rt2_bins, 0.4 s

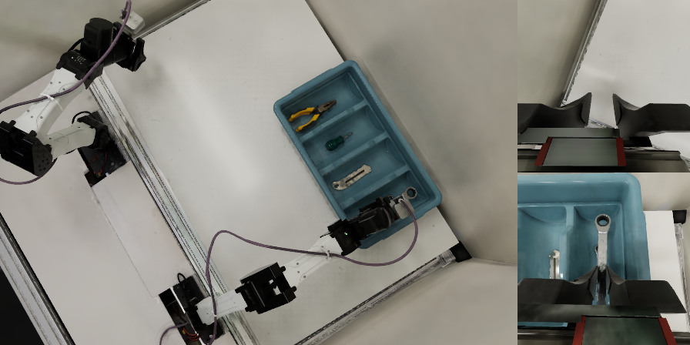R 640 -335 69, 82 -6 -57, -5 -100 2, 19. L 249 447 144, 64 27 -72, 39 -92 1, 47. Camera 294 -176 1340, 6 10 -99, 85 -52 0

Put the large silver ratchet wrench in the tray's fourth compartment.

0 128 128 116 129 128 128 255 128 128 128 128 128 128 118
